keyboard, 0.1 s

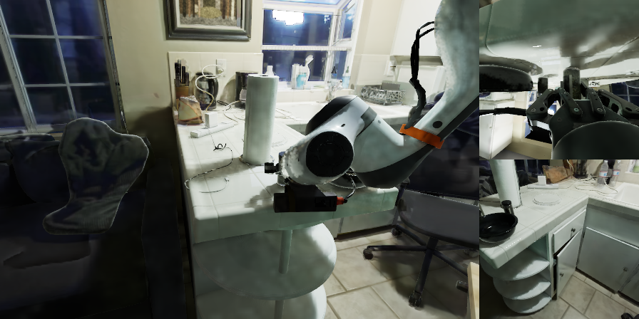R 134 298 652, -1 47 88, -100 1 -1, 43. Camera 341, 1 38 93, 100 -1 0

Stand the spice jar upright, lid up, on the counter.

> x33
